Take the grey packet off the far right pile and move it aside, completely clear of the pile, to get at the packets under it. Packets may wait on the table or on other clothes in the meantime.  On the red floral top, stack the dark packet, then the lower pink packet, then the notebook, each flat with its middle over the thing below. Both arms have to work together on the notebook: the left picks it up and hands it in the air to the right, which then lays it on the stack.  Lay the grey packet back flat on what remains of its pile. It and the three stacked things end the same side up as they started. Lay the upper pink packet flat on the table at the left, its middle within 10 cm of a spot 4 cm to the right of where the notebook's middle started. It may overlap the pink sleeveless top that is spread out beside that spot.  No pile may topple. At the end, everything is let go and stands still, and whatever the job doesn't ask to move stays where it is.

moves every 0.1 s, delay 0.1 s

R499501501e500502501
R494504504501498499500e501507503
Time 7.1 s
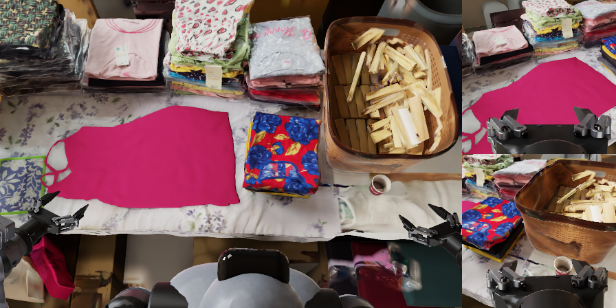C565 R627748324475560576595501531090e615718185 L399748332534559574591498460090e401715190

R487508508501495497500e502515507
R479511513502493496500e504523512
R472512519504491495500e505529517
R466512523505488494500e505533522
R461511527505486492500e507536528
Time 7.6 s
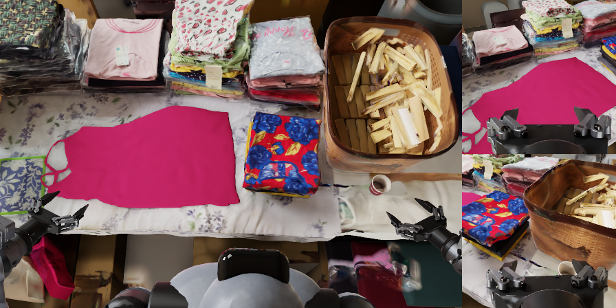C565 R619754330472559575591492540090e616728190 L399748332534559574591498460090e401715190

R457507531506485490500e508537533
R452502534508484488500e507537538
R451497536510483486500e507536543
R450491537511483484500e508533548
R451485537512484481500e509529552
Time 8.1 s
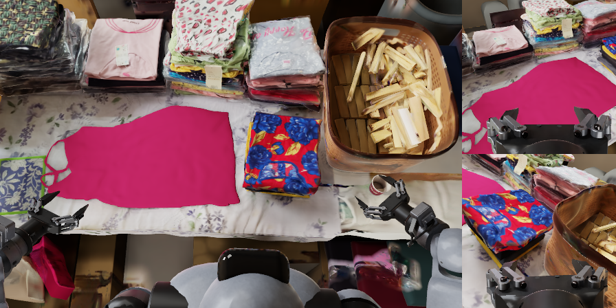C565 R599756347466558574573467559090e619745208 L399748332534559574591498460090e401715190

R452478536513484480500e509523555
R454473534514485479500e509518557
R459468533515486478500e509512557
R462464529515488478500e508507556
R468461526515490478500e508502553
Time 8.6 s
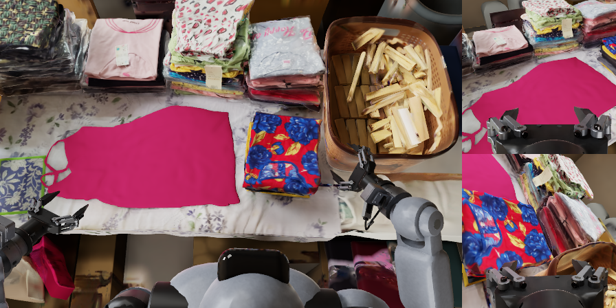C565 R579745365469553579538431561090e623755234 L399748332534559574591498460090e401715190

R471459521515491479500e507498548
R476459518515493481500e506494543
R479462514514495483500e505493537
R483467510512497485500e505492531
R486472506510497488500e504492525
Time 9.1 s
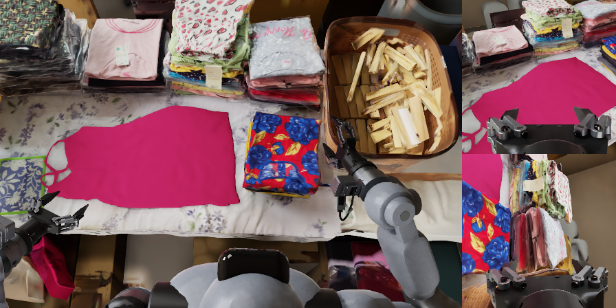C565 R568725375477541588504410543090e626754256 L399748332534559574591498460090e401715190

R490479504507498491500e503493518
R494487502504499495500e502495511
R497495500e501497505
hold
hold
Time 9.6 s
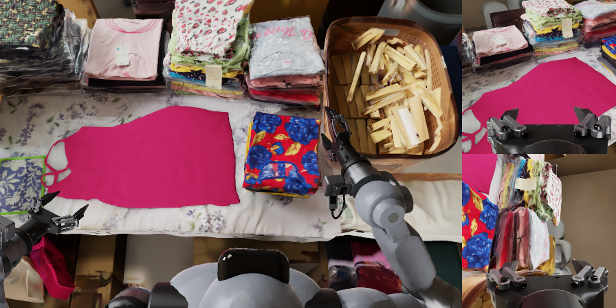C565 R564718376479536591493407535090e627752264 L399748332534559574591498460090e401715190

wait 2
R502501505e499500503
R507505520500503502500e494505510
R514513541499505505500e486511519
R514524558497506506500e478515528
R512535569495507505500e472516536
R501544574495505504500e467514541
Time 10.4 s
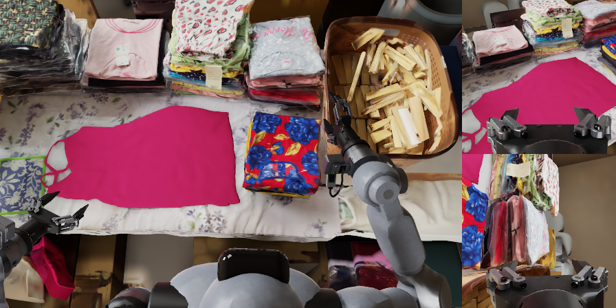C565 R569724394484536592500407536090e621756271 L399748332534559574591498460090e401715190

R490551574494503501500e465511542
R480555568494502498500e464507542
R471551560495500496500e465503540
R468545548495499495500e469500534
R473533536496499495500e475498527
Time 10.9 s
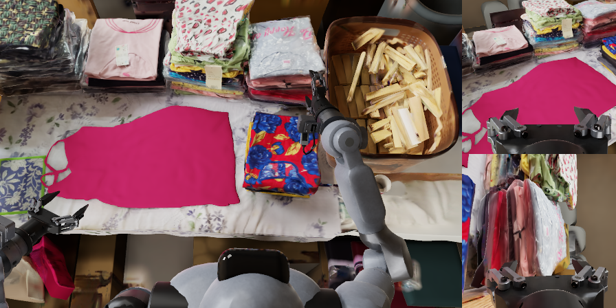C565 R562747427489542590500410543090e605761290 L399748332534559574591498460090e401715190

R482520521498499496500e485498517
R493509509e494499507
R498503503
hold
hold
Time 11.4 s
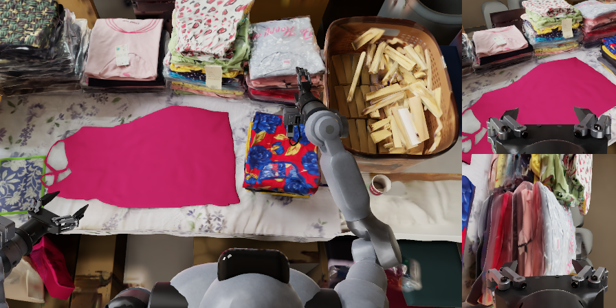C565 R556754434490545589495411545090e599760296 L399748332534559574591498460090e401715190

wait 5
R499500502500500500460
R499500504500500500460
R499500505500500500460
R500500505499500500472
R499501505499500500483
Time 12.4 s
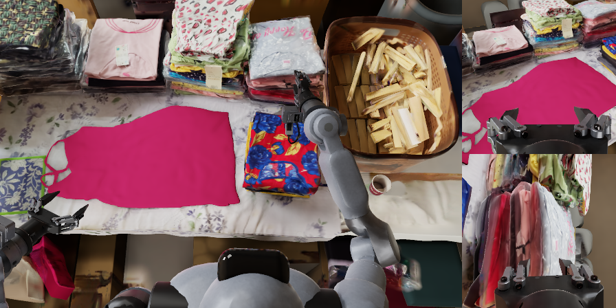C565 R555754436490545589495411545044e598760298 L399748332534559574591498460090e401715190

R499501505500500501492
R499502504
R499501504
R499500505
R499500505
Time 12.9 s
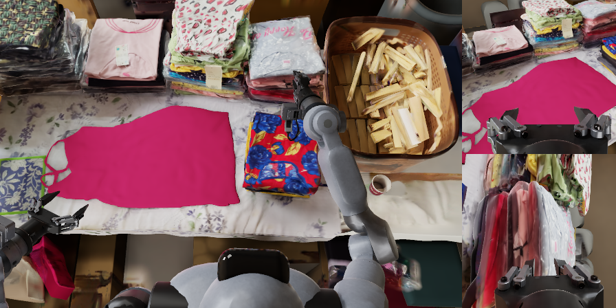C565 R555754439490545589496411545032e597759299 L399748332534559574591498460090e401715190

R499501505
R499501505
R499500505
R500500505
R499500505
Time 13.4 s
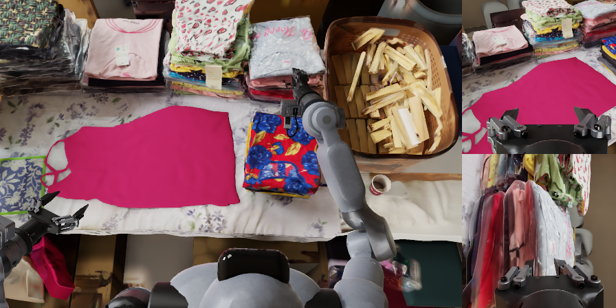C565 R555754441490545589496411545032e596758301 L399748332534559574591498460090e401715190

R499501505
R499501505
R500501505
R500500505
R499500505
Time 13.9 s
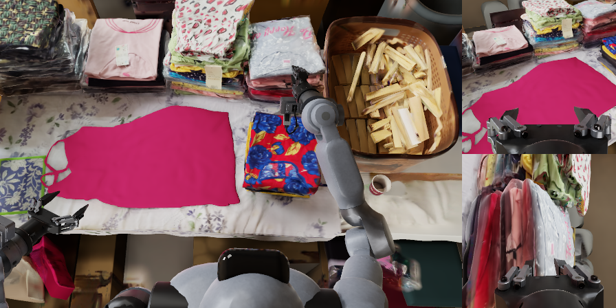C565 R554754444490545589496411545032e595758303 L399748332534559574591498460090e401715190

R499499505
R499499505
R500499505
R500500505
R500502503
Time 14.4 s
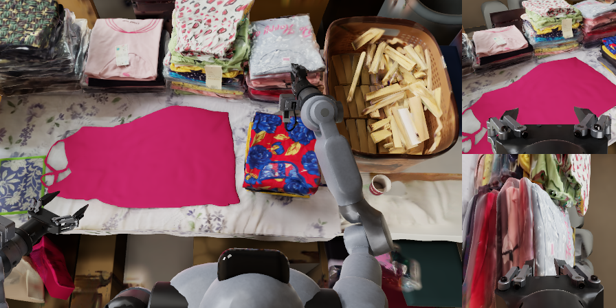C565 R554754446490545589496411545032e594757304 L399748332534559574591498460090e401715190

R500504501
R500504500e504498500
R500505499e505498500
R502506499
R503505500
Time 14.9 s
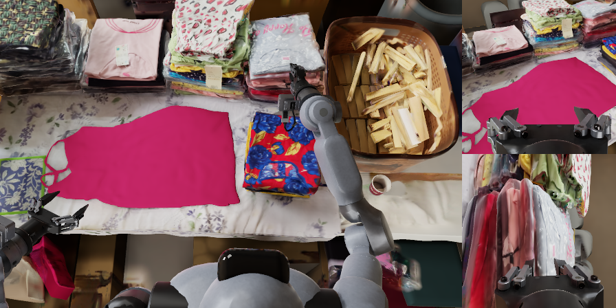C565 R553755447489545589496411545032e594756305 L399748332534559574591498460090e401715190

R502506499
R502508499
R502508499
R502509498
R502511498
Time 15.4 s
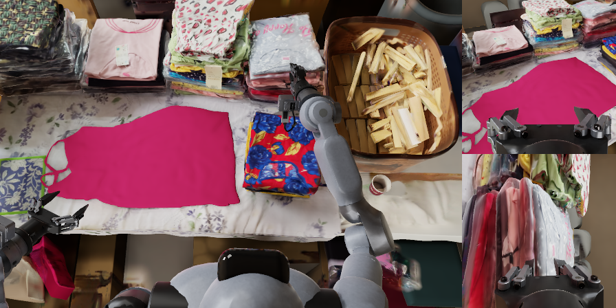C565 R553755447489544589496410544032e594757304 L399748332534559574591498460090e401715190

R502511498
R500500500500500500500
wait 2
R501503499
R502503505498500499500
R503503510
R503506507498501500489
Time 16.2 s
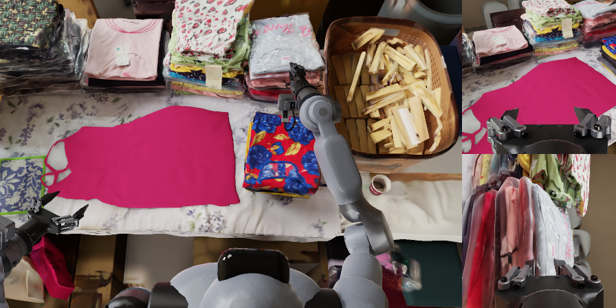C565 R553755448489544589495410544031e594756305 L399748332534559574591498460090e401715190

R501508500499501500489
R501508497499500500481
R500508497499500500487
R500505498499500500483
R500503498500500500486
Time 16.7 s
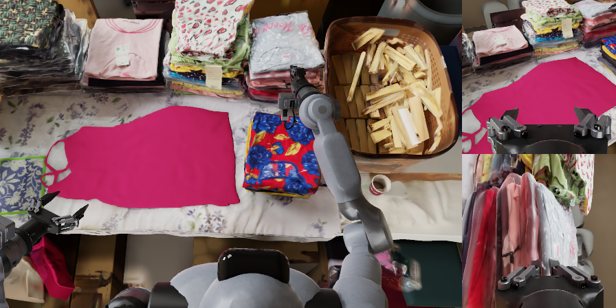C565 R554758449490545589495411545013e594756306 L399748332534559574591498460090e401715190

R500503498500500500489
R500503498500500500489
R501502499499500500489
R499502487
R498501477500502500490
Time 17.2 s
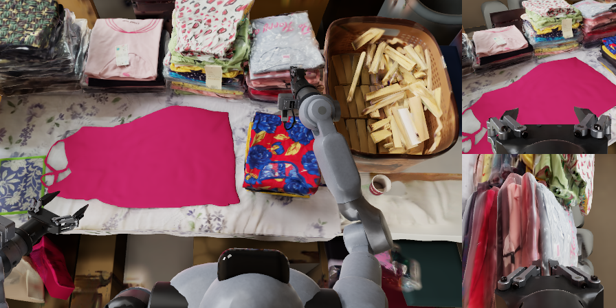C565 R554758448490545589495411545012e594756305 L399748332534559574591498460090e401715190

R496501478
R495501481
R497501484
R498501486499501500490
R499501489
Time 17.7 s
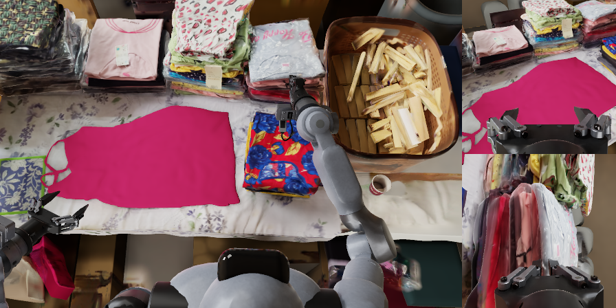C565 R553757439492545589496411545012e596759300 L399748332534559574591498460090e401715190

R499501491
R499501493
R500502493500501500492
R500502494500501500492
R500500495499500500492
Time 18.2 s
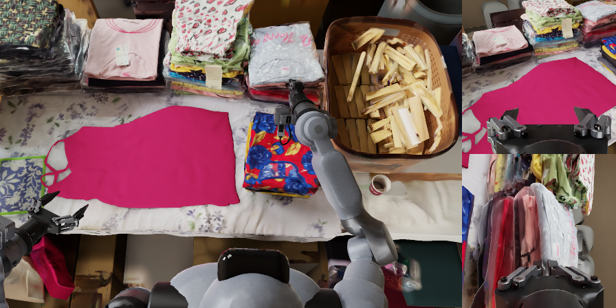C565 R552757436493545589497411545009e597760298 L399748332534559574591498460090e401715190

R501498496
R501498497
hold
hold
hold
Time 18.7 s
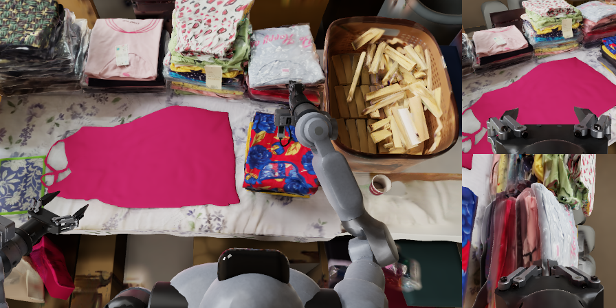C565 R552757434493546589497411546009e597761297 L399748332534559574591498460090e401715190

R501499500501500500534
R501499500501500500534
R501500500500500500527
R500498501500500500509
R500498501
hold
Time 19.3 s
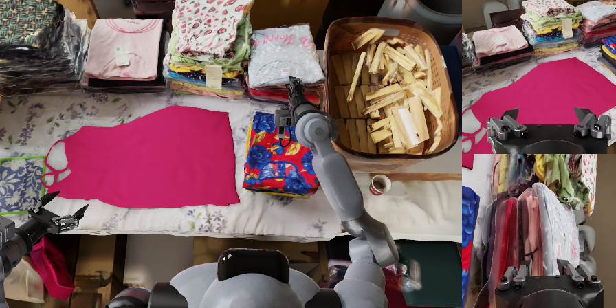C565 R552757434492546588497411546041e598761297 L399748332534559574591498460090e401715190

hold
hold
R499500504506500501500
R499501508512499501500
R498508506513498501500
R499507506513498502500
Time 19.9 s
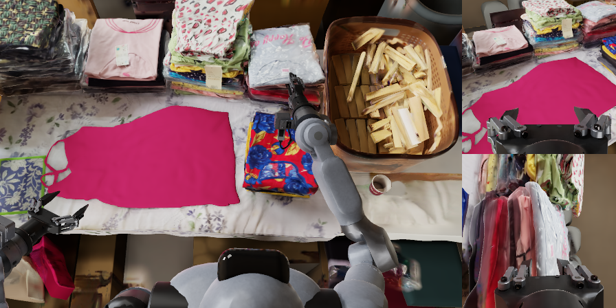C565 R552756437491534593497406534041e597763293 L399748332534559574591498460090e401715190

R500507507513499502500
R500507507513499502500
R499508504506499501460
R501508501500500500460
R500500500500500500470
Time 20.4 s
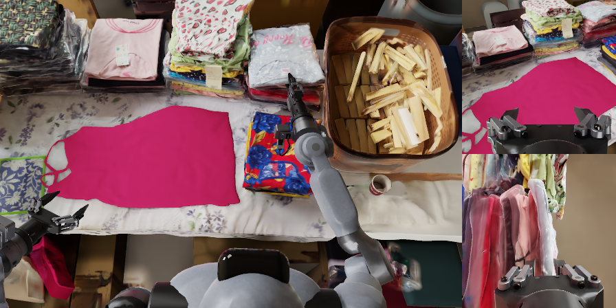C565 R551757439488516598498401516023e595768286 L399748332534559574591498460090e401715190

R500501500500500501486
R500501500500500501486
R500501500500501500486
R499490496506503501490
R499478493512506501490
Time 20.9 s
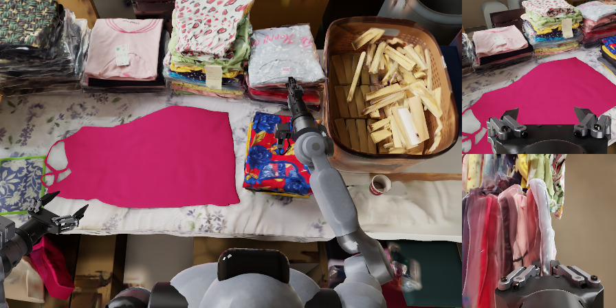C565 R552756439489514598499401514014e595769286 L399748332534559574591498460090e401715190

R495475481509508501490
R493472471505510501490
R490463463505505501490
R490460460506500501490e496510478
R494459459506499500490e496510474
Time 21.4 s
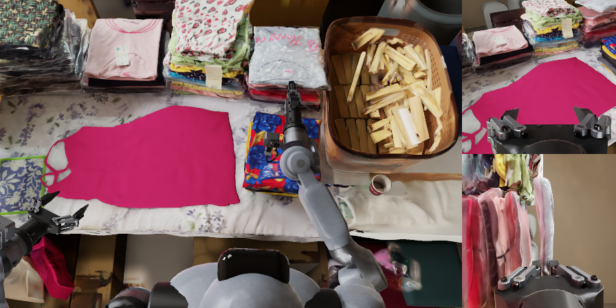C565 R551744427502503600501400503013e592773279 L399748332534559574591498460090e401715190

R494460459506498501490
R487459459506495501490
R485460459504493500490e502504480
R477461460503488500490e502504482
R473460460504486501490
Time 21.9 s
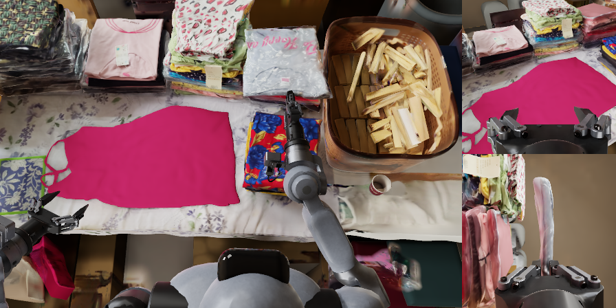C565 R544728407493497600501400497012e593775269 L399748332534559574591498460090e401715190

R471461461504485501490
R469463461503483501490
R469463461502483500490
R470462461503484500490
R468460461504483501490
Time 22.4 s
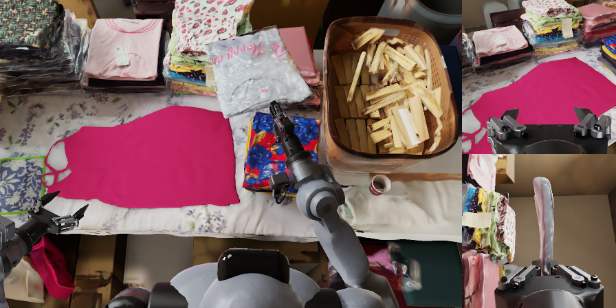C565 R528713388464495593504400496012e598774266 L399748332534559574591498460090e401715190

R468462462503483501490
R470463463503483500490
R469462462503483500490
R483475477503491500490
R496487492503498500490
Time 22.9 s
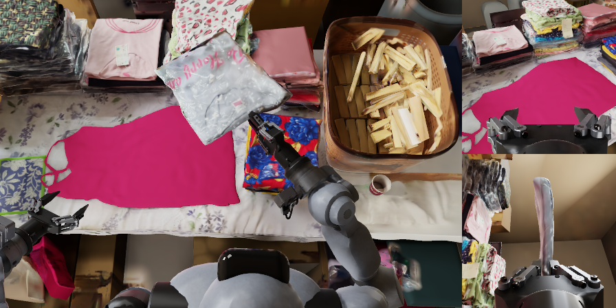C565 R511697370438493578506400496012e601771272 L399748332534559574591498460090e401715190

R501496499
R501496499
R501497499
R500498499
R500498499
hold
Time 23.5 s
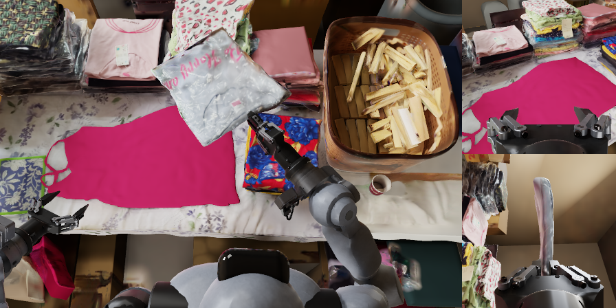C565 R511695369438492578506400494012e601771274 L399748332534559574591498460090e401715190

hold
R498503503499500501490e500500500
R492513510497500502490e500500500
R483530519494500503490e501500499
R476548526492500504490e502499497
R470567529490501503490e504499496
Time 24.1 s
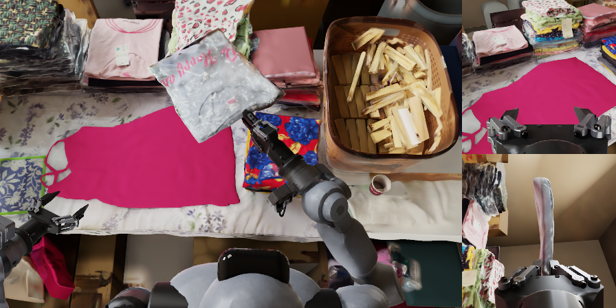C565 R507701374438491578511401498012e601771273 L399748332534559574591498460090e401715190

R466586528489502501490e504499496
R464600520490503499490e504499496
R466612510491503496490e504499495
R468619498492503493490e504499495
R474617486495503491490e503499496
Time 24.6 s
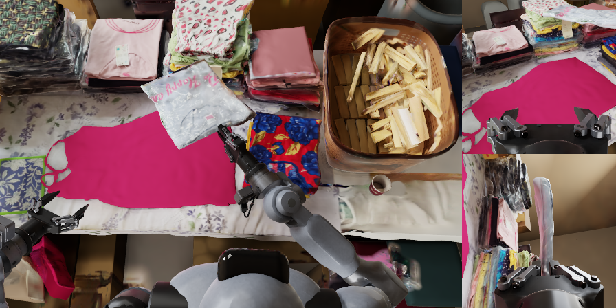C565 R491744384443501582512401510012e603770271 L399748332534559574591498460090e401715190

R479609475497501489490e503499495
R485597469499499489490e503499496
R490579468501499491490e503499497
R495559473501499492490e502499498
R497537481501498495490e501500498
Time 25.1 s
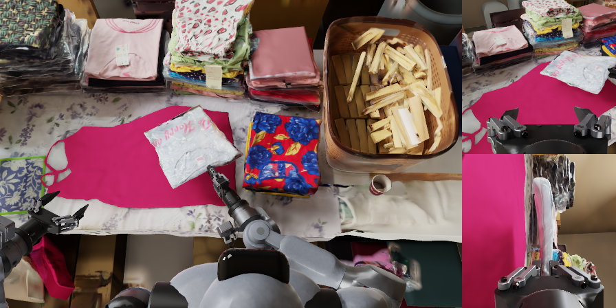C565 R483788372445511583497401511012e604770270 L399748332534559574591498460090e401715190

R499515493e501500499
R500506499
R500502499
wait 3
R499510498494500495509
R498519497489501491500
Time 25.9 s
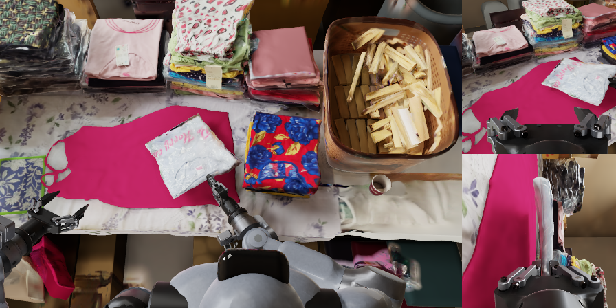C565 R482796369445514582493401512013e604770269 L399748332534559574591498460090e401715190

R496516498488500492514e491504503
R495518499487500492508e487507500
R497520501487501492515
R496516503488500493511
R503507496494500496511
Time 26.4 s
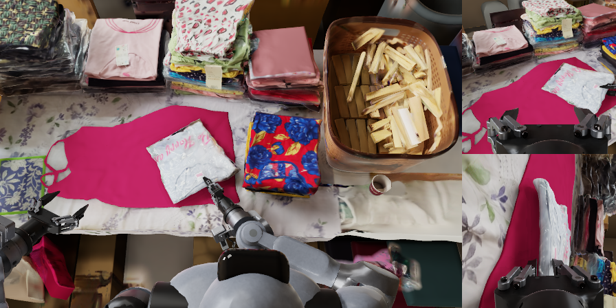C565 R481807368450541576478409534028e601771271 L399748332534559574591498460090e401715190

R509500487499500499505e503505477
R513501478499500499505e506506465
R514501477
R512480485
R509461491e506499489
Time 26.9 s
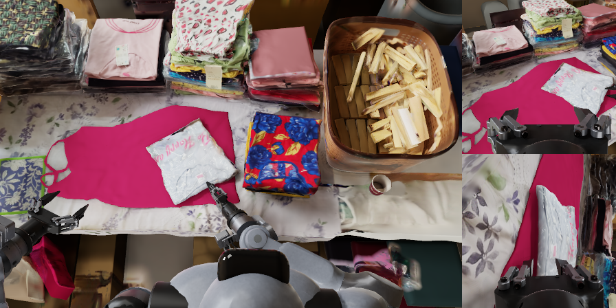C565 R486807361451545575475411537038e603772265 L399748332534559574591498460090e401715190

R514446501501502501494e504500489
R522447505501504502494
R529448509501505502495
R532448512501505501500e507497496
R533447513502505501500e501500495
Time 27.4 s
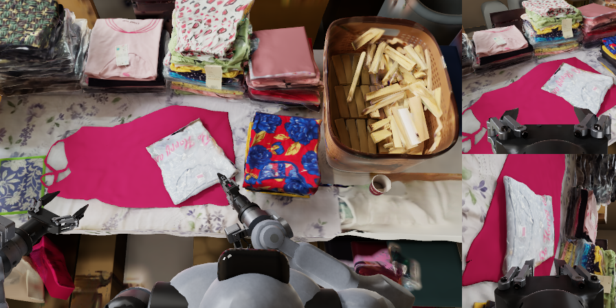C565 R496783363455544578478410538033e607769263 L399748332534559574591498460090e401715190

R533448512501506501500
R519469506501504501500
R506486503e498501499
R500502498
hold
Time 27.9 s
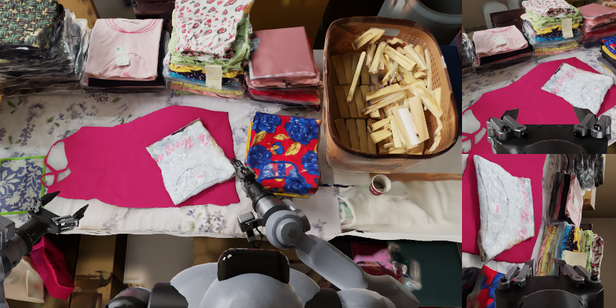C565 R506767367459541581481409537032e608769263 L399748332534559574591498460090e401715190

hold
R504503508499501499500e499500505
R515506533499504497500e497499516
R533507566500508495500e494497530
R551504592501512495500e491494540
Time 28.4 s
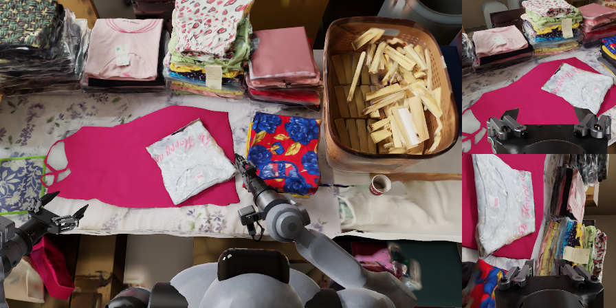C565 R510768375463543582480410538032e607769267 L399748332534559574591498460090e401715190

R565496606500515496500e490490547
R573487608499517499500e488486552
R574478600499517502500e488482550
R567476582498514504500e490481544
R553478561498510504500e491483534
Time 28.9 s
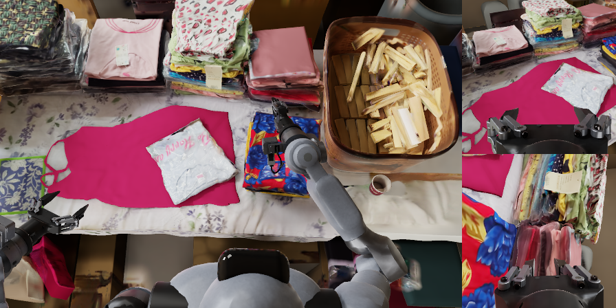C565 R541762423484544588488411543032e602763289 L399748332534559574591498460090e401715190

R534486537499507503500e494489521
R514497515499503502500e497495509
R502502503
hold
hold
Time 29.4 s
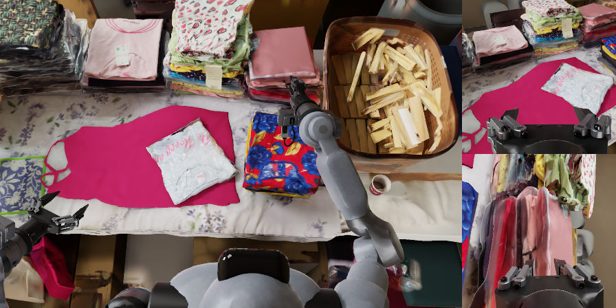C565 R553757436490545589495411545032e600759297 L399748332534559574591498460090e401715190

hold
R500501503
R500501505
R499500506
R499500505
R499501504
R499501505
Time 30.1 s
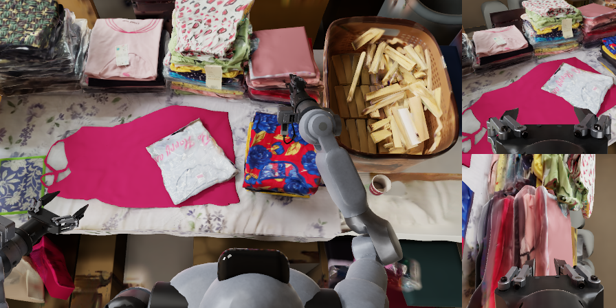C565 R553758438490545589496411545032e599759299 L399748332534559574591498460090e401715190

R499501506
R499501505
R499502504
R498501504
R498501505
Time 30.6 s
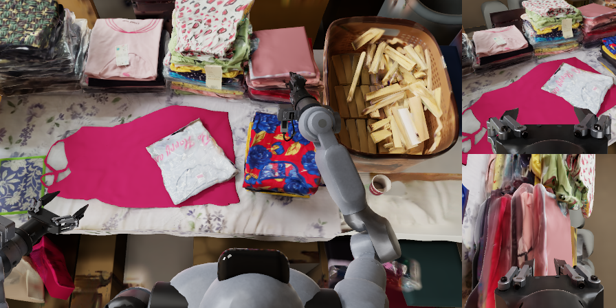C565 R553758440490545589496411545032e598758300 L399748332534559574591498460090e401715190

R498501505
R498501505
R498501505
R498501505
R499500504
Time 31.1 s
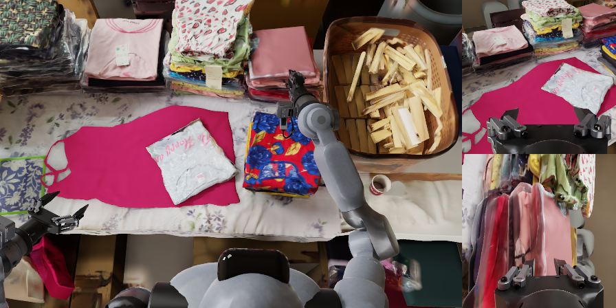C565 R552758442490545589496411545032e597757302 L399748332534559574591498460090e401715190

R499500505
R498500506
R498500506
R498500504
R499502502
